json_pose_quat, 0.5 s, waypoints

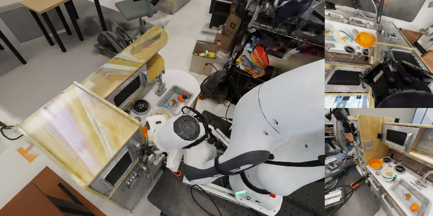R 422 193 334, 44 11 -89, -24 97 0, 20. Camera 197 365 1027, 34 -46 -82, -81 -59 0
{"arm": {"position": [0.422, 0.193, 0.334], "rotation": [0.230, -0.115, 0.966, 0.027], "gripper": 0.020}}

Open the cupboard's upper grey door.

{"arm": {"position": [0.372, 0.210, 0.336], "rotation": [0.216, -0.060, 0.974, 0.014], "gripper": 0.000}}
